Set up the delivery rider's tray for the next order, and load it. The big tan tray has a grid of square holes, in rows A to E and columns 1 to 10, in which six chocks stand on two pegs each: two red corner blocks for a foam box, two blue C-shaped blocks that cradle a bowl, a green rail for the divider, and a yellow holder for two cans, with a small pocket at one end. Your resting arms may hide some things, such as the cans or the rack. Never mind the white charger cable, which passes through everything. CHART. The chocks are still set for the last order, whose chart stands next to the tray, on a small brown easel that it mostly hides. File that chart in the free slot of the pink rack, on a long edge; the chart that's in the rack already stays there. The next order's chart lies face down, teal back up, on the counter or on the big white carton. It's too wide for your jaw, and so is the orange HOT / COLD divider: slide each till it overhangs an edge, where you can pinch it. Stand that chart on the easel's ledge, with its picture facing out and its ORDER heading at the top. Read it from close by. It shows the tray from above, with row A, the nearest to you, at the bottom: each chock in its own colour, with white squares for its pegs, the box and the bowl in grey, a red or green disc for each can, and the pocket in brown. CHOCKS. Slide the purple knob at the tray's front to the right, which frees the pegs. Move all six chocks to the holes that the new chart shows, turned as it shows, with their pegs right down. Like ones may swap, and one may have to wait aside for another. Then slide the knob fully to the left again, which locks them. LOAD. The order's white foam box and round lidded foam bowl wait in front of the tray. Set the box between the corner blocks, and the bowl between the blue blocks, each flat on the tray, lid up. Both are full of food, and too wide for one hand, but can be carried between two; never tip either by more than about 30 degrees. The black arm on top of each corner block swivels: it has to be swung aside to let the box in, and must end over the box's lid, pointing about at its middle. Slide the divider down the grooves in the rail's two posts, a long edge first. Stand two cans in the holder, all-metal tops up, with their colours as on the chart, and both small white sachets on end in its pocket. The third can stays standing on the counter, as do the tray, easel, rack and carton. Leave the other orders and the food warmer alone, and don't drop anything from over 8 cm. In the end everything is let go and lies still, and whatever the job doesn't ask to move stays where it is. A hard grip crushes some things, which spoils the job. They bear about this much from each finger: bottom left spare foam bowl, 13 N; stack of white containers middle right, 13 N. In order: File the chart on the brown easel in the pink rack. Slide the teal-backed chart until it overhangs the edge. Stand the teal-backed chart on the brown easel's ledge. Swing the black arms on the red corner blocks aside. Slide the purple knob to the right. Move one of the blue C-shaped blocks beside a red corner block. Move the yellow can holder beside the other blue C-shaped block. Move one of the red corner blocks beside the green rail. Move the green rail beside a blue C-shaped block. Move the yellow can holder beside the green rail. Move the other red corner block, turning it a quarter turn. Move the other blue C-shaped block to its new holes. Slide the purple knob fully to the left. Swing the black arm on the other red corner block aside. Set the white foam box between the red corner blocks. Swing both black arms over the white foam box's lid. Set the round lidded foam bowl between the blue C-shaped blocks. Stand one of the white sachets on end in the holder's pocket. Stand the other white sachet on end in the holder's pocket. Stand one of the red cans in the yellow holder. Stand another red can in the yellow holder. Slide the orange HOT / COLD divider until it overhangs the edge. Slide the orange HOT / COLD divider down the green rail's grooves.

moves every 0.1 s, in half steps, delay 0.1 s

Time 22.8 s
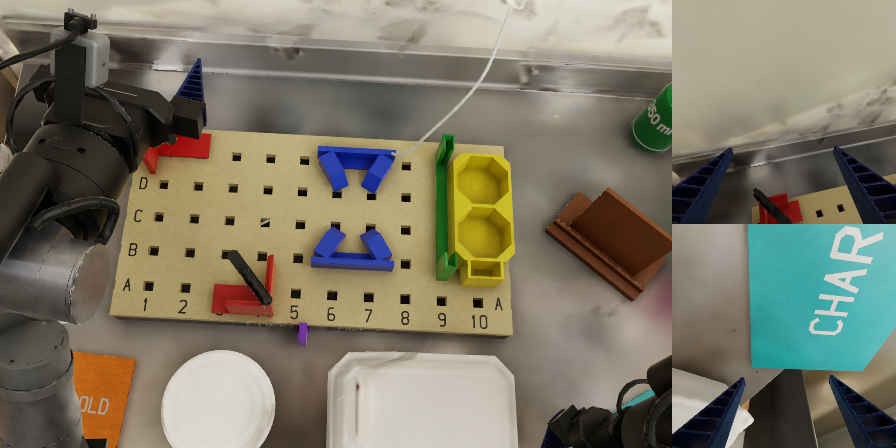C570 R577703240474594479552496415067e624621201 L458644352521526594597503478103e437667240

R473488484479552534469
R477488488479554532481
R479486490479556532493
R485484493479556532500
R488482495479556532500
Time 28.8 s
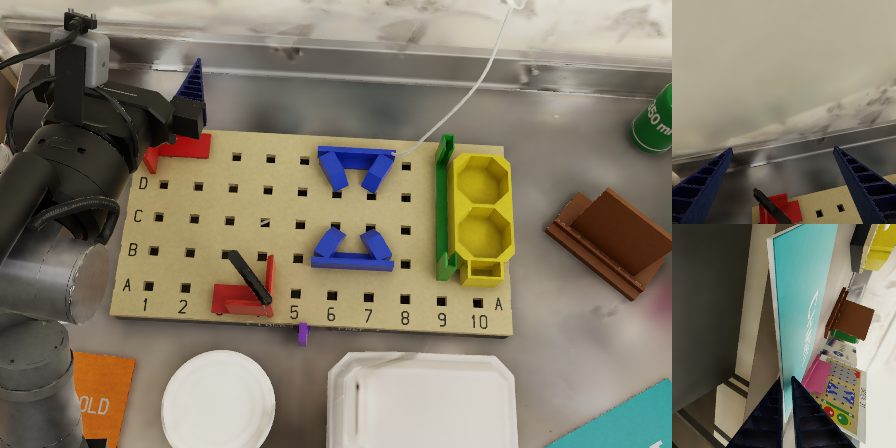C570 R609705232500547588478414546009e569623145 L458644353521526594598502478103e436667240

R490404523504498500492
R490398525504498500494
R484390527510488499500
R477384532516478501500 Le462488499
R466392547524462502500 Le460488499
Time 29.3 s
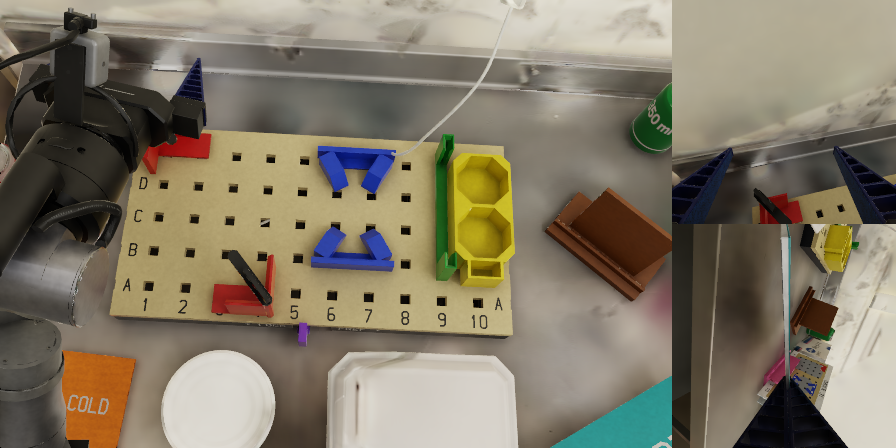C570 R606681237494543590475412540003e571611143 L458644352521526594598502478103e432666240

R455402558532450501498
R453420564538446499498e568560525
R451434566540444497498e575580538
R451446568542442495498 L521494484494512504460
R449452566541442491498 L541488467487522511460
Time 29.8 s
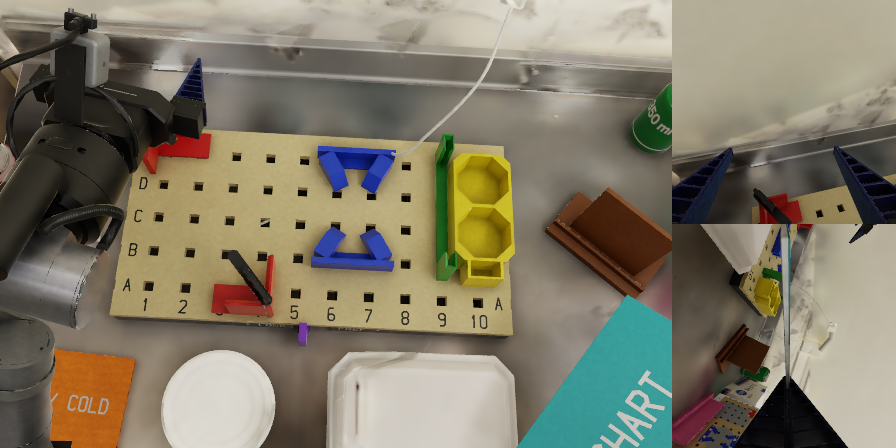C570 R593663252450516585463407496003e587618151 L460645351524529593597503474089e427663242

R447456567541444489498 L553476460487528515460
R447458565541444487498 L559474457487532515466
R447458565541446483498 L557474455487532515479
R447456565543446480498 L557474455489532513492
R445456565542446478498 L555474455489534513500
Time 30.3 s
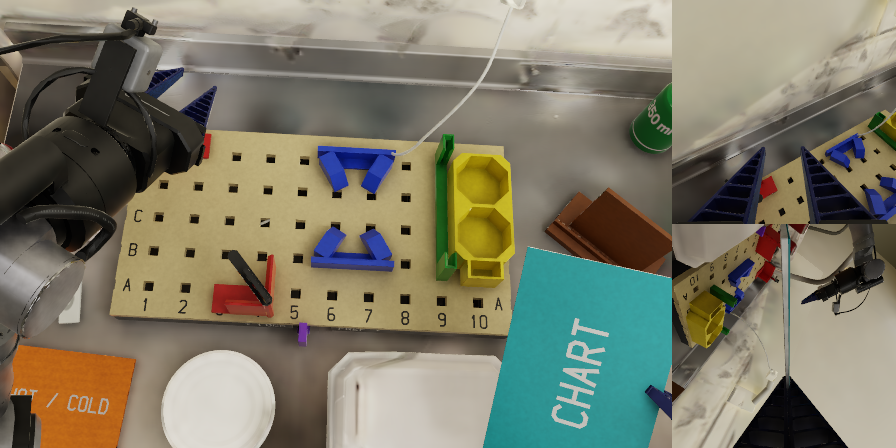C570 R580654269416502554464423447003e608633176 L475640339545545577584509446037e420655252

R447456565544448476498 L555476455489534513500e478448548
R447456565544452472498 L553476460491534511500
R445456565544454470498 L553480458491534511500
R443454565544454468498 L553480458489534509500
R443454567546456468498 L555480457491534509500e489440541
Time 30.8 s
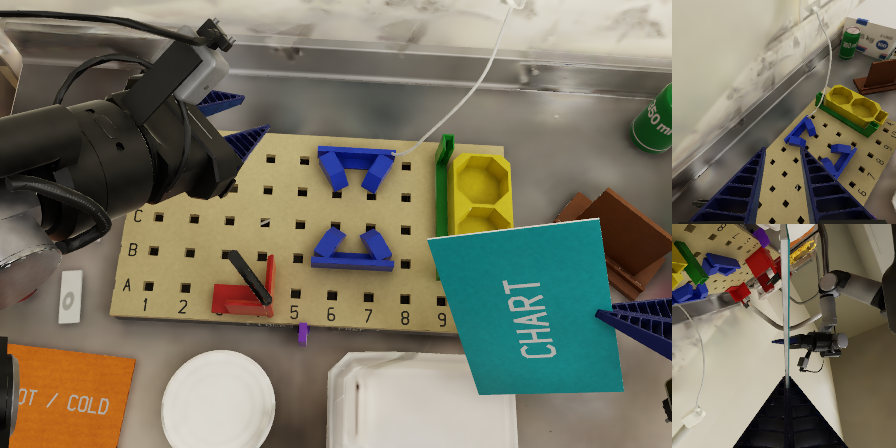C570 R567646286403515516478458412003e618635211 L491634326563556554560509420037e419643263

R443452569547460466498 L553480458491534509500e485438537
R442452571545464462498 L551482458491534509500
R449454560539472467498e488440603 L553482458493534507500
R454460548534476473498e486442579 L555482457492536505500
R476478524519486486498 L555480457490536503500e510448529
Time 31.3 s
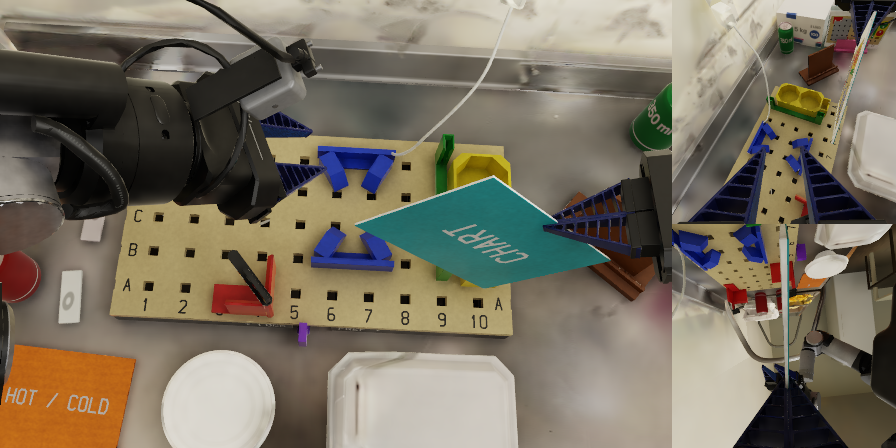C570 R554638304410543501498497400003e617626238 L506629313573563525528506404037e422631273

R490486503506494498498 L555480457490534503500e510446527
R498494494 L547484464494530502500
R498494494 L547486464494530500500
R498492494 L525492482494516500500
R498492494e506488498 L504498500e494484502
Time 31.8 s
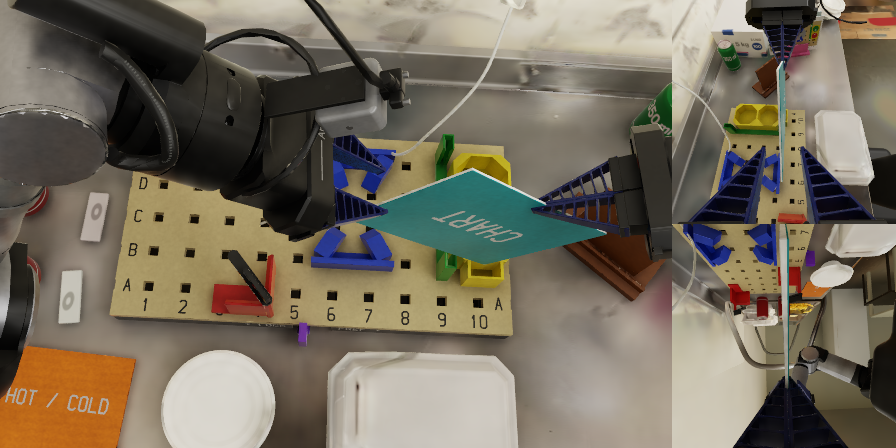C570 R553637305410544500499500400003e616622243 L518625303577564500500500400037e428624278

R498494496e506488498 L494502504e486488499
L494502504
L498502502
L498502502
L496502502
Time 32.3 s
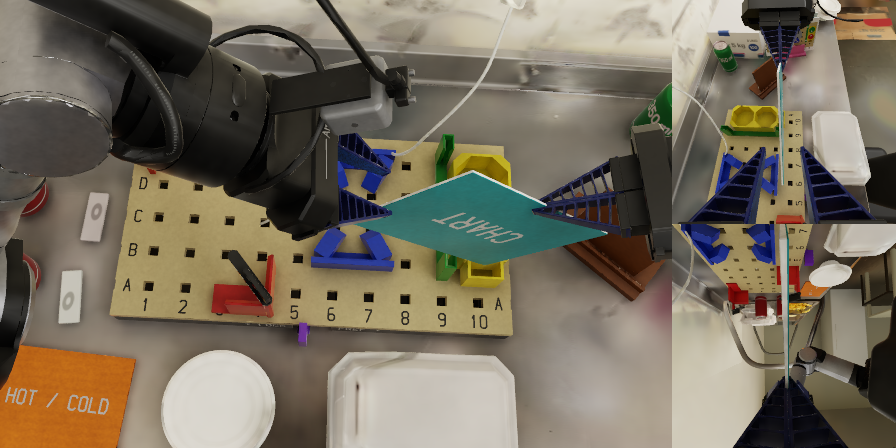C570 R553636304410544500500500400003e617621242 L518625303577564500500499400037e427622279

L498500502
hold
hold
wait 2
L508510501
L518520503
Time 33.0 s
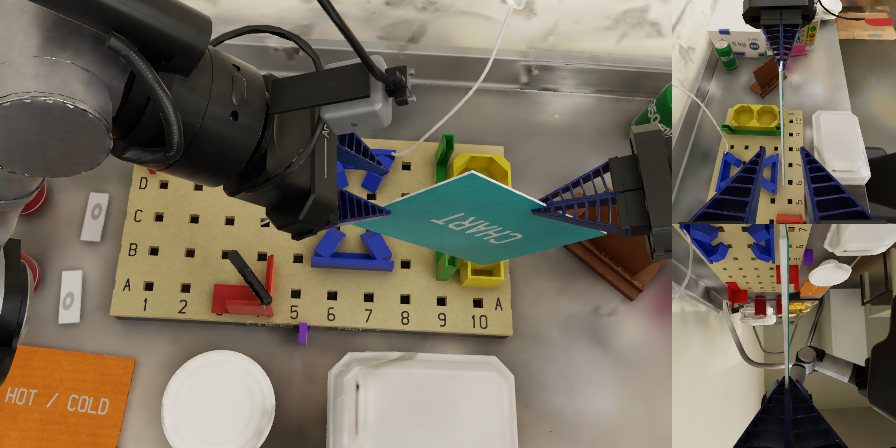C570 R553636304410544500500500400003e617621242 L518626304577564501501500400037e427623279

L522526500
L518524499e498502498
L514520499e494498498
L508512499
L508508499500500502500
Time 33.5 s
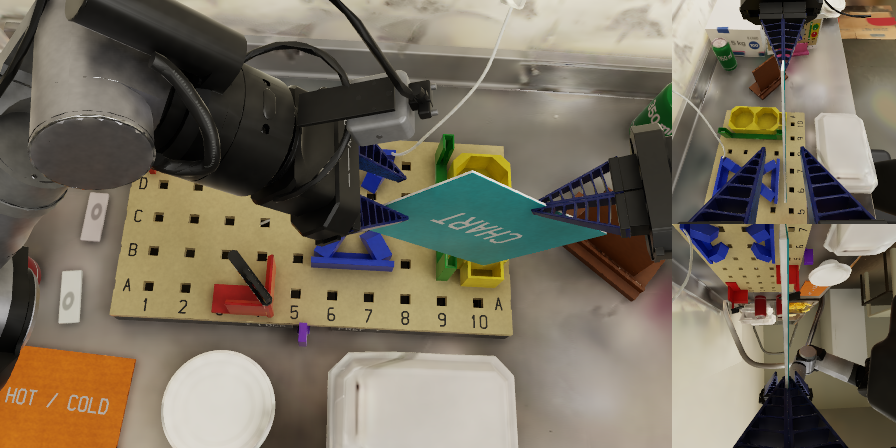C570 R553636304410544500500500400003e617621242 L522630304577564501501500400037e428624278

L510510499
L510512499
L510512499
L508512499
L506508500500500500463
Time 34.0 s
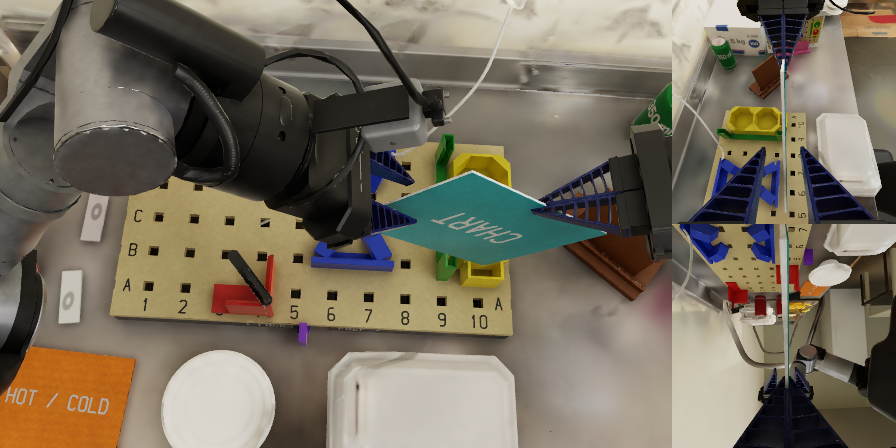C570 R553636304410544500500500400003e617621242 L525633304576565501501500400037e429624279

L502504500500500500463
L500502498500500500478
hold
hold
hold
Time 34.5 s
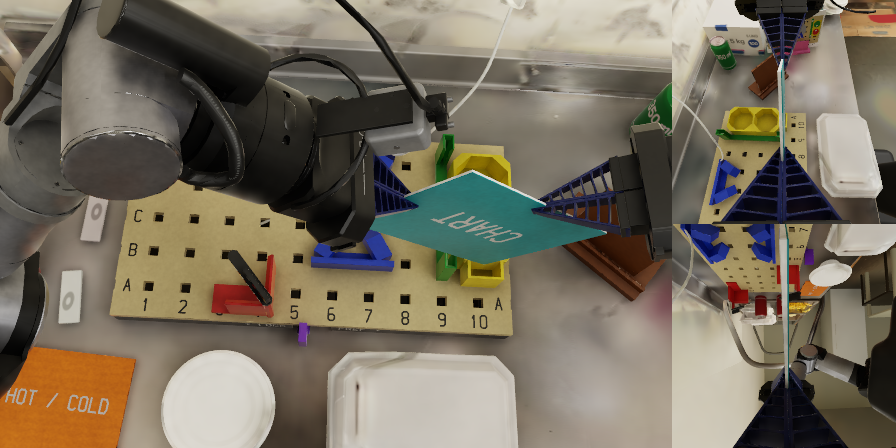C570 R553636304410544500500500400003e617621242 L525633304576565501501500400003e429625279

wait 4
R500500498500500500532
R500500498500500500532
R502502500500500500522
R502502502500500500505
hold
hold
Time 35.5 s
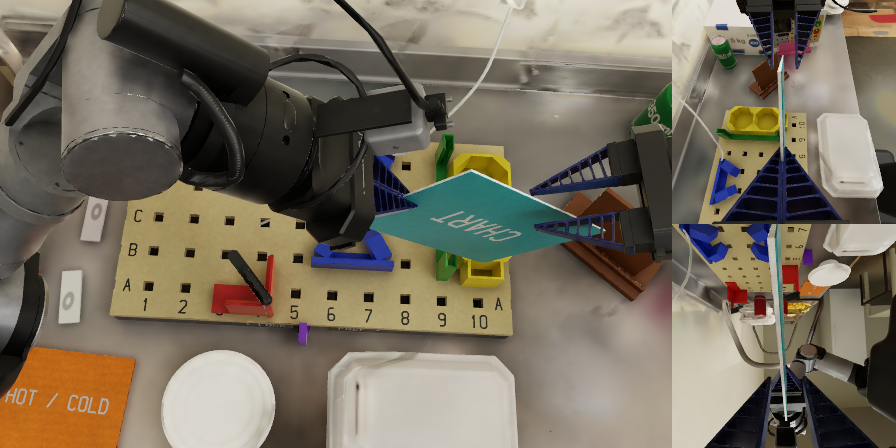C570 R553636304410544499501500400034e617621243 L525633304576565502502500400003e429625278

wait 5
R520492500
R542484501
R552478502
R552476504
R530486504 L500500500482486499498
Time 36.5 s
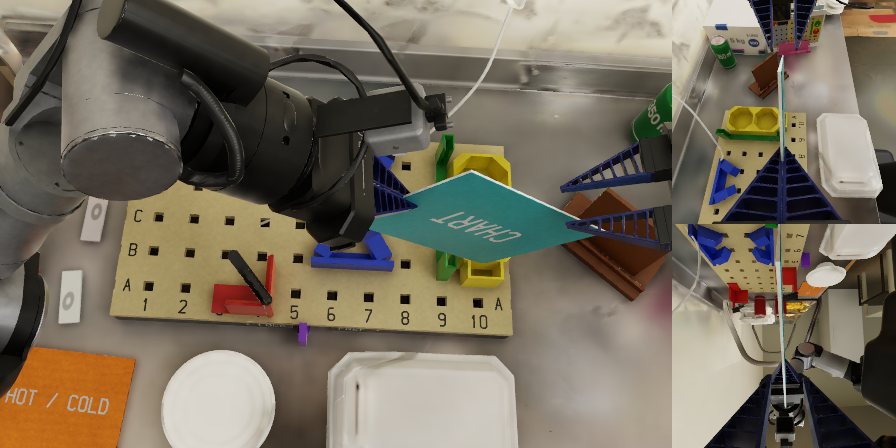C570 R562633304410544499501500400034e617618244 L525633304576565501502500400003e429625278

R510494503e509478493 L500500500464470499498
Re509478491 L502498500448456498498
R504502500 L502498500438446499498
L500498502434442499498
L500498500434442497498
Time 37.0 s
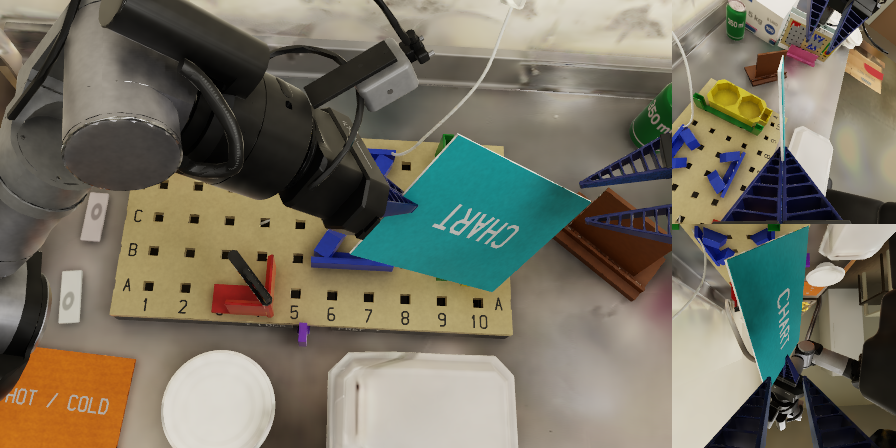C570 R563632304410544500501501400034e618614244 L525633304576565501542453422003e430625278

L502498500434444497498
L502500500432444498498
Re507482493 L500500500432442498498
Re507480493 L500500500434442499498
L500500500434444499498
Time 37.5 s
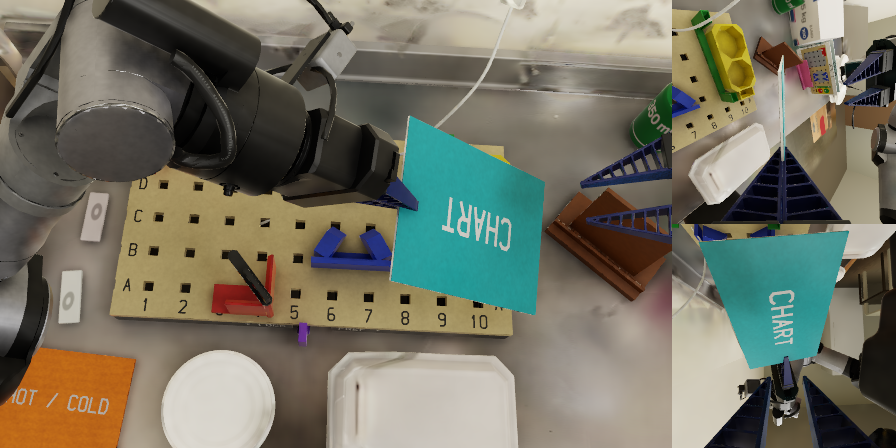C570 R563632304410544499501500400034e619613243 L525633304576565501565424497003e429627278

L500498500434444497498
L500500502434442497498
L500500500434442497498
L500500500434442497498
L500500500434442499498
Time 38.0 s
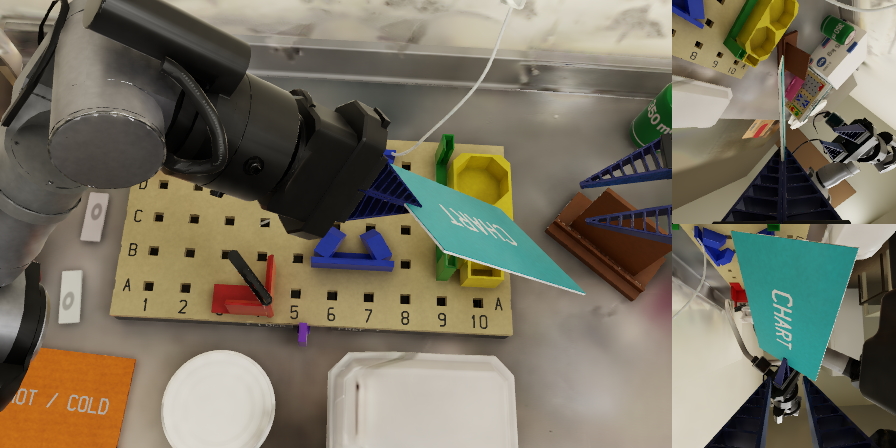C570 R563632304410544499501500400034e619612243 L526633304576565501543448573003e428629277

Re504484496 L500500500434444499498
Re506482496 L500498502434444497498e506516496
R502504500 L498500502446452498498e506516496
L500500498458464499498
L500500500480482500498
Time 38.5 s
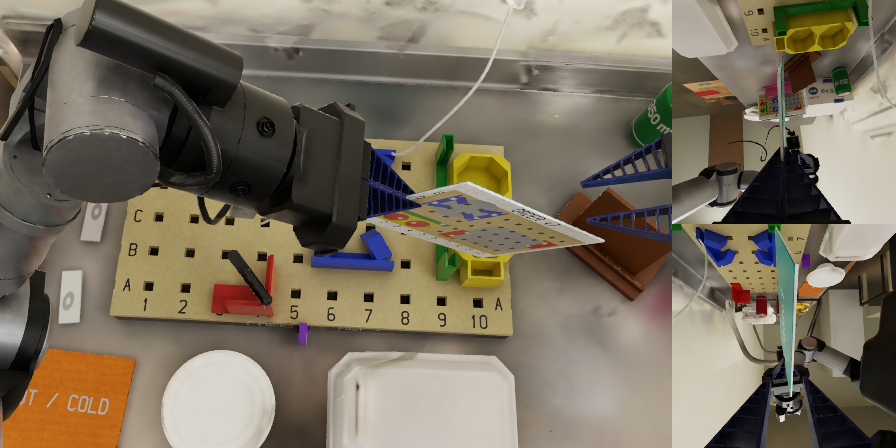C570 R563632304410544499501500400034e619610243 L526633304576565501500498600003e428631276

hold
hold
hold
hold
hold
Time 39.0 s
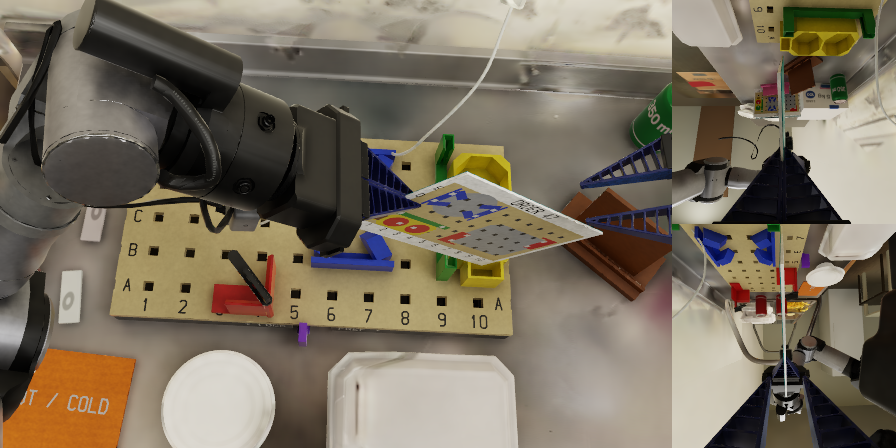C570 R563632304410544499501500400034e619610242 L525633304576565501499500600003e428631276

hold
R484508501
R468516501
R463520495498500502500
R467520495
R474516496
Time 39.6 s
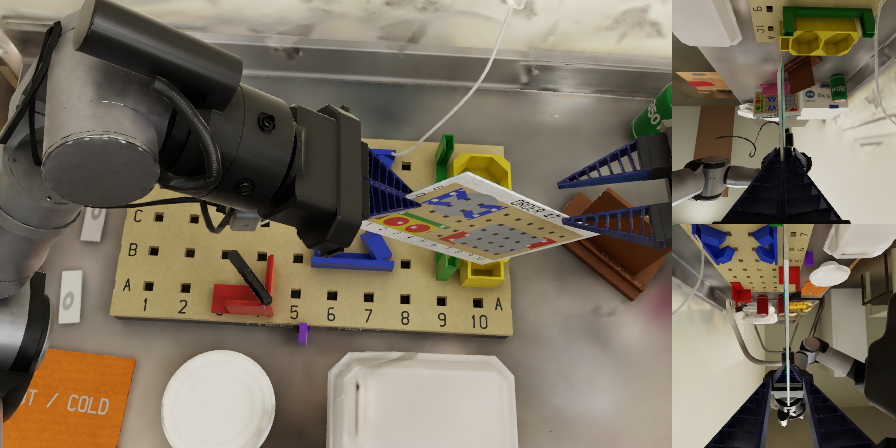C570 R557635305410543500500501400034e620611241 L526633304576565501499500600003e428631276

R484510497
R488510497
R486510497
R484510497
R484510497
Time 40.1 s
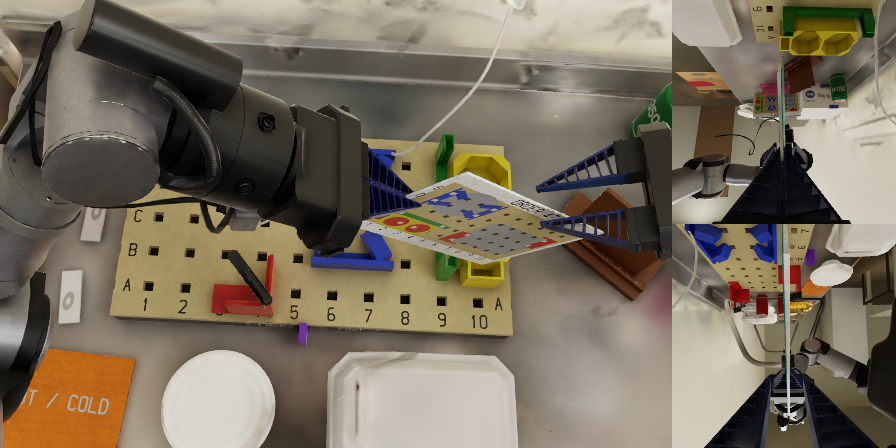C570 R554636305410543500500501400034e620613241 L526633304576565501499500600003e428631276

R486512495
R488510495
R492508497498498500466
R496504498498498500466
R498502498500498502480
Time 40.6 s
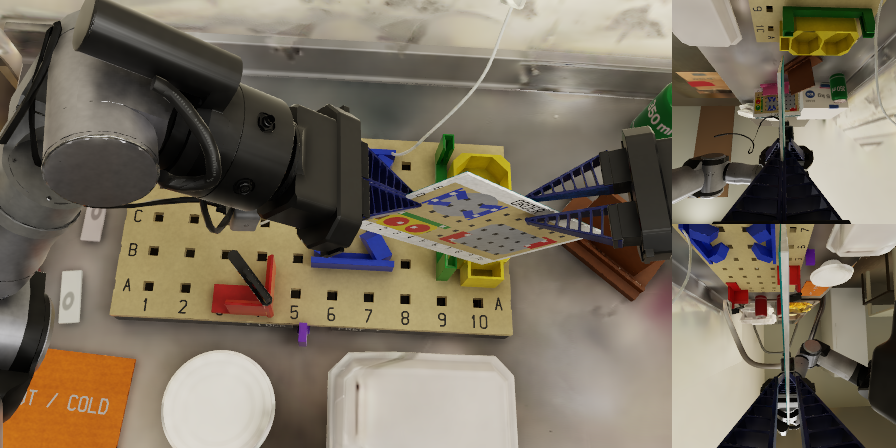C570 R551638304410543500500500400003e619613241 L526633304576565501499500600003e428631276

hold
hold
hold
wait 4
L500500500500500500528
L500500500500500500528
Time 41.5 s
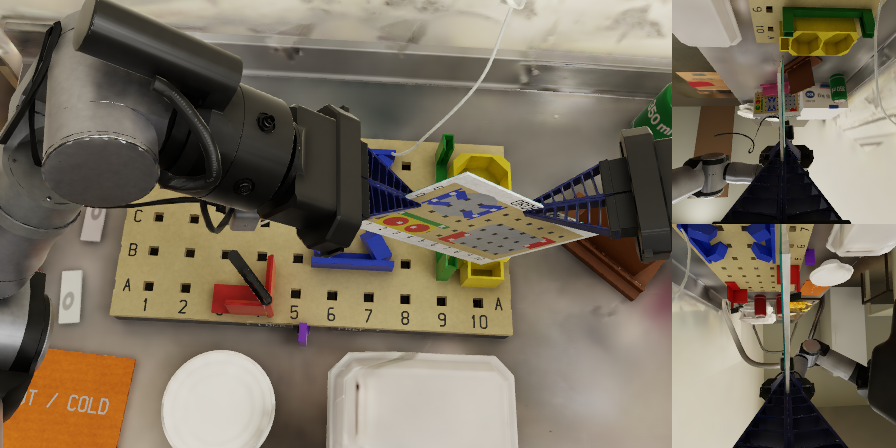C570 R551638304409543499501500400003e619614242 L526633304576565501499500600010e428631276

L500500500500500500520
hold
hold
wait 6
L480484500
L462468499
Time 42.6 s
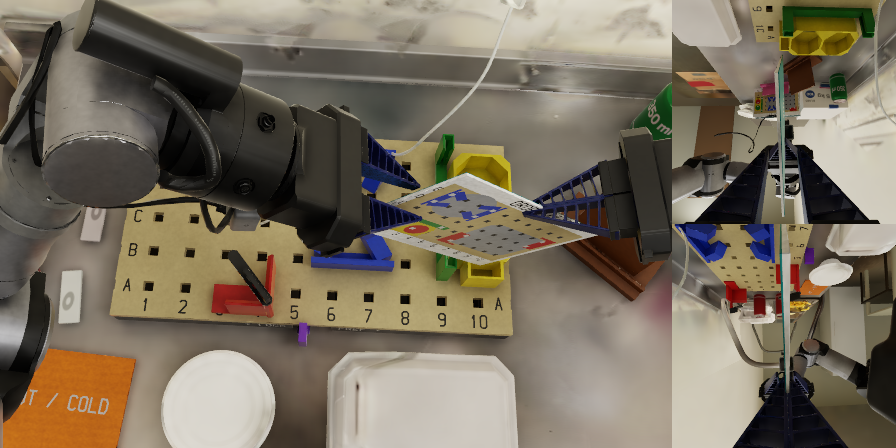C570 R551638304409542499501500400003e619614241 L524632304576565500499500600030e427630276

L450456502
L446452502
R523510508493508491498 L434480507513504507500
R545520514486514481498 L425508512521508516500
R560524521484518477498 L421526510524510520500e440470479
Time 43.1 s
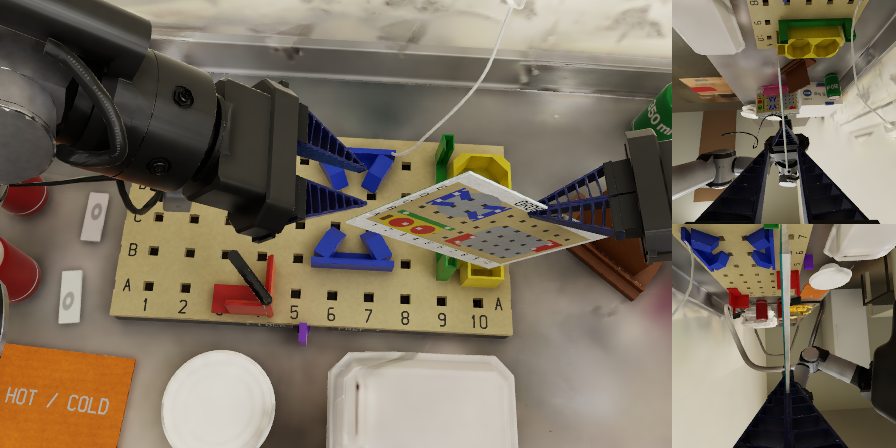C570 R556640306413549502496495400003e620612241 L508626305573569504503492600030e419625274

R564526523484518475498 L421528512526512522500e436468473
R568528523484520475498 L419536513524512524500
R568526523486522477498 L418536509522512524500
R568526523486524477498 L419534511522512524500
R566526523486524477498 L419532513522514524500e447466466
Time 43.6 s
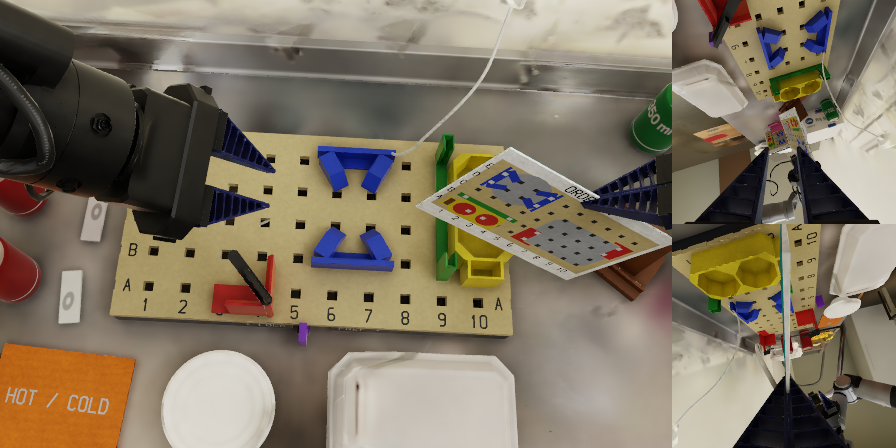C570 R573648311427568509474484405003e621606241 L488633308558580513519471594030e406619267

R566526525488524477498 L419532513522516526500e447458462
R568526525488524477498 L417536513520516526500
R568526525490526477498 L419536511518516527500
R566526523490526479498 L417534511518514527500
R566528523490528479498 L419532511516516527500e463466461
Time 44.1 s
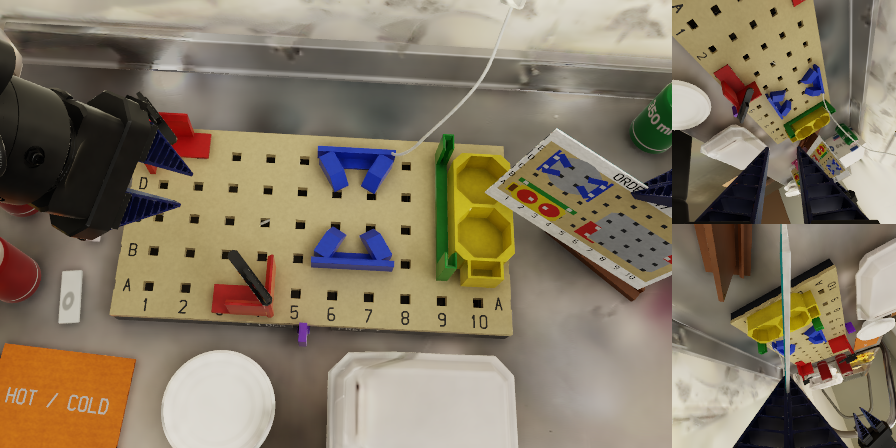C570 R591656317446583515450482415003e620602241 L467642311541589522541461582030e396613259

R566530525492528479498 L419532511516516529500e465460459
R556540520495522482498 L419534511514516529500
R545550514497518486498 L418536509512518529500
R523550508497510492498 L419534511512518529500
R504546500 L419532511512518529500
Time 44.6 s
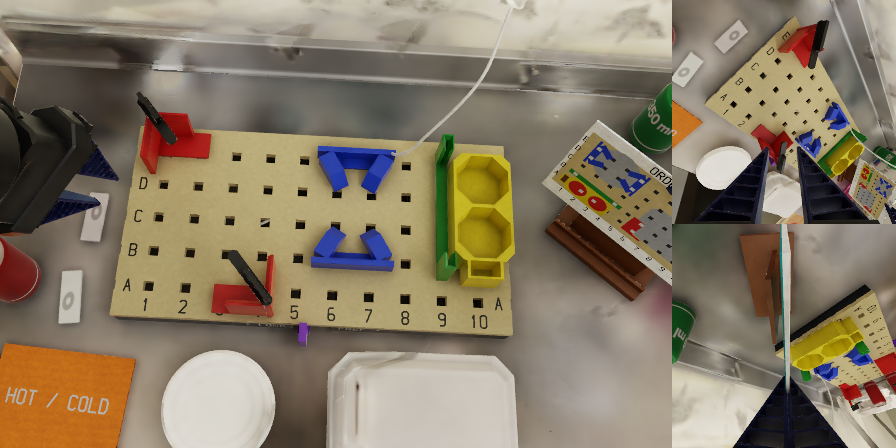C570 R605667321462590520433488427003e620602242 L445650314521593530565464567030e389607250

R498526500 L426528508508516525500e483474469
R500510498 L436526507506512524500e486476475
L462516505503506514500
L490508499
hold
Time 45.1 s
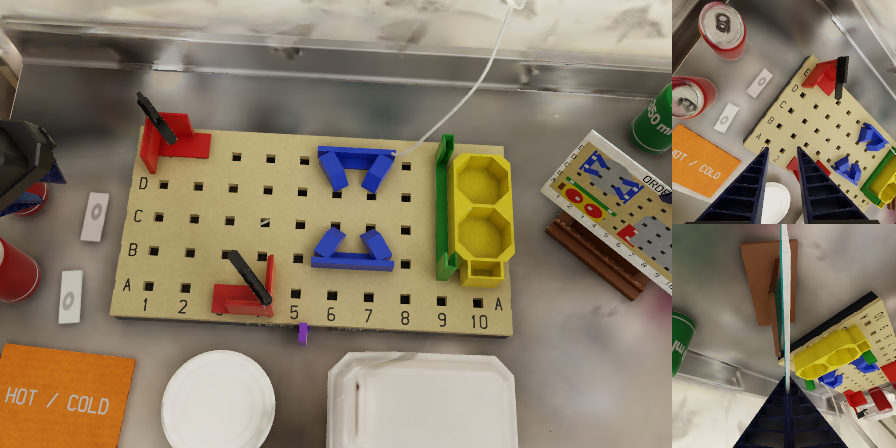C570 R605670321462590519433487427003e620604242 L433655316509594533576472559030e386603245

hold
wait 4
R500510500
R500520498
R500516498
R498514498
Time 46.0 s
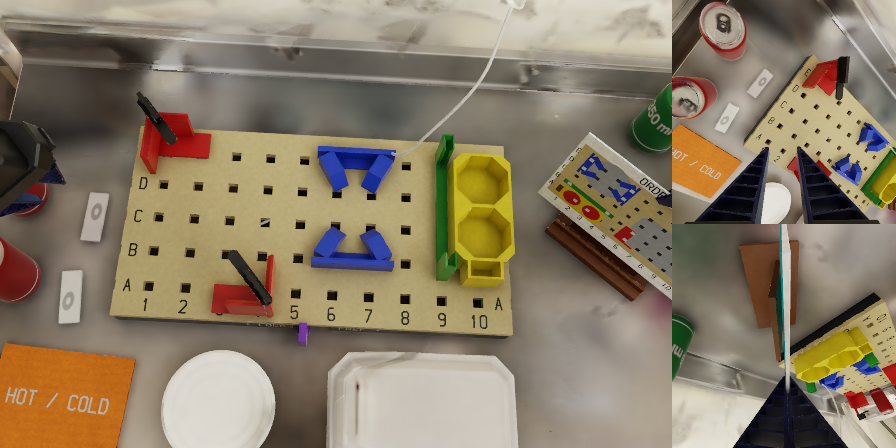C570 R605673321462590519432487427003e620605242 L433655316509594533576472559030e386603245

R498514500
R498514498
R500514498
R500516500
R498516500
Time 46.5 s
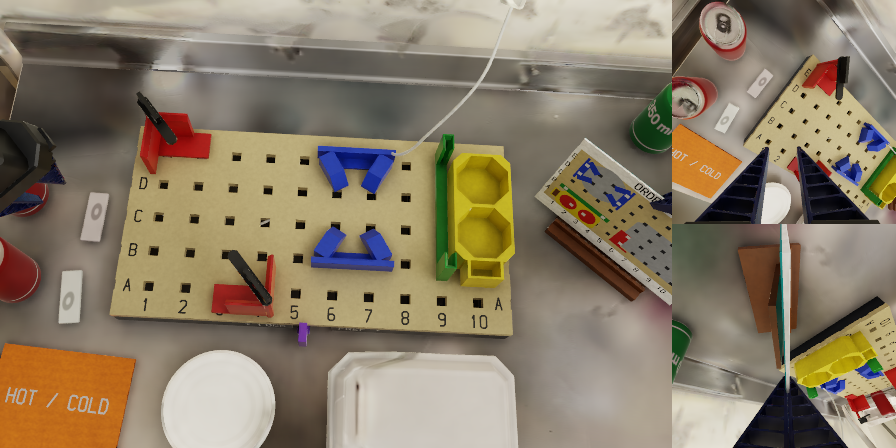C570 R604676321462590519433487427003e620606242 L433655316509594533576472559030e386603245

R500508500
hold
hold
hold
R502500500500502500528
R502500500500502500528
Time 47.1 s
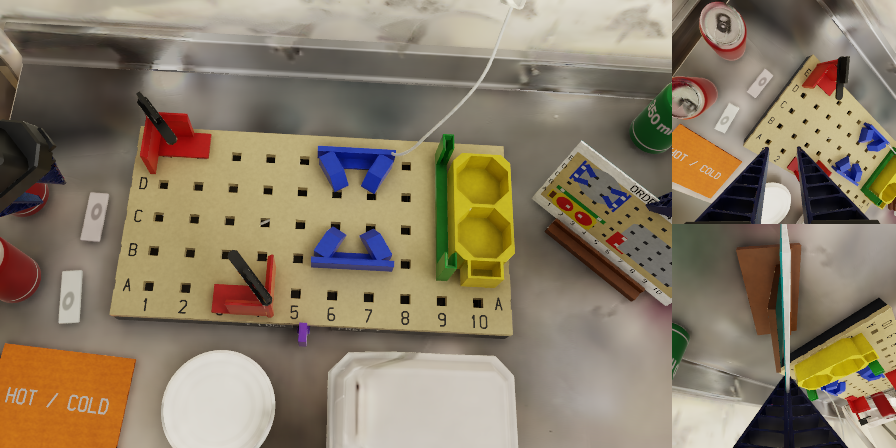C570 R604677321462590520432487427010e620607242 L433655316509594533576472559030e386603245

R500500498500500500519
hold
hold
hold
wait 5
R510476495 L510510519502498502470
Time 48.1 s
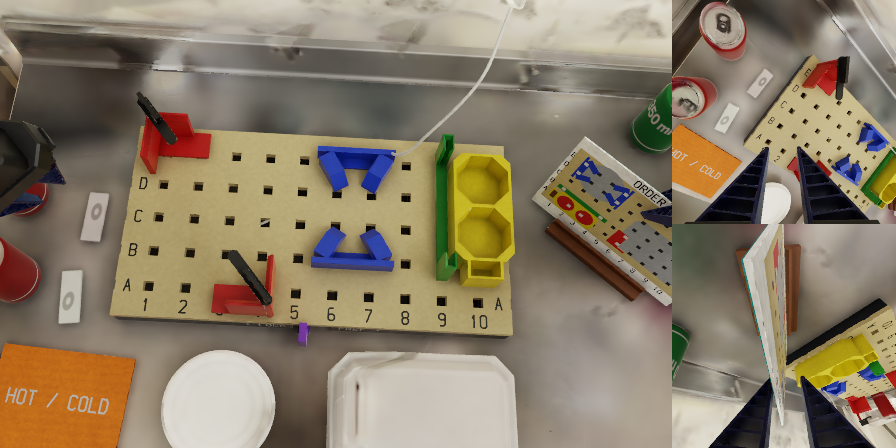C570 R604677321462590520432487427029e620606242 L433655316509594533576472559030e387605247

R519454490 L517520539502498504470
R515436493500498500471 L529530558502498504484
R503430494500496500471 L534536573504498506500
R456450500498486500484 L538540577504498506500
R412474503496478498500 L537540579504496506500
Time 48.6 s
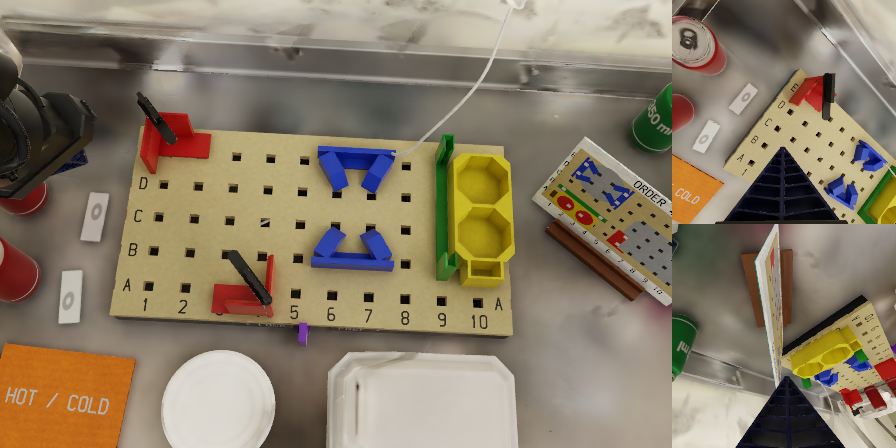C570 R605664318462591517435486425000e620602242 L440663331504593537576473559000e395612258

R386496501496472498500 L537540579504496506500
R388504499498470498500 L537540579504498506500
R387508495498470496500 L527540560504498504500
R389506495498470494500 L519540541502498504500
R389506493500468494500 L508544519
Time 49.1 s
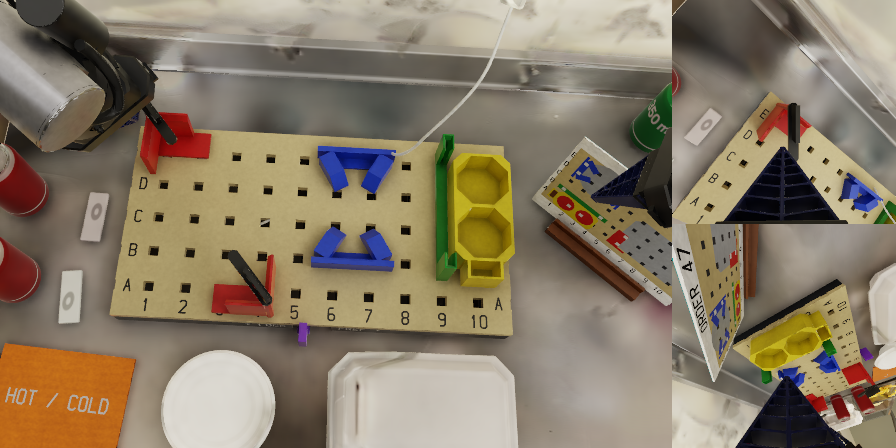C570 R576665318462592504455485412000e615604250 L447674348499591541576474560000e408619269

R389506491502468494500 L504546506
R389506489503470494500 L498530498
R389506487503470492500e458522546 L500512498
R391508487505468492500e452522546
R388504485507468493500
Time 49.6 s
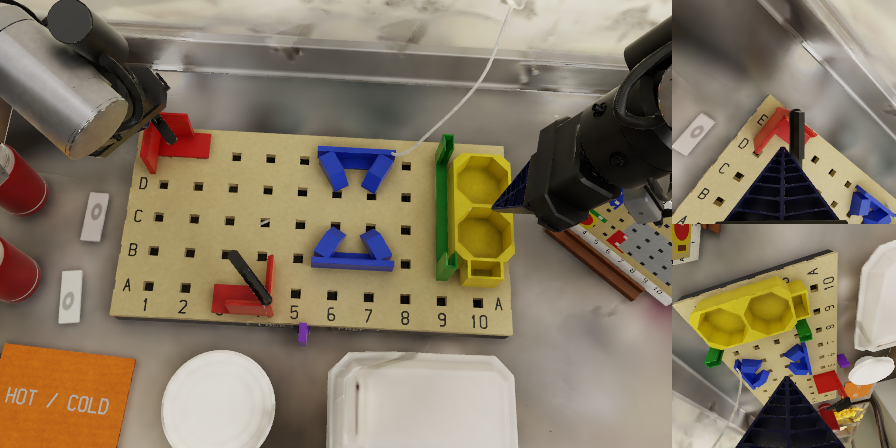C570 R548667315468595497479490403000e605607261 L448680349499591540576474560000e410622270

R392506483509468491500
R390506481509468489500
R392506479511468489500
R394506477513468489500
R396506474515468491500
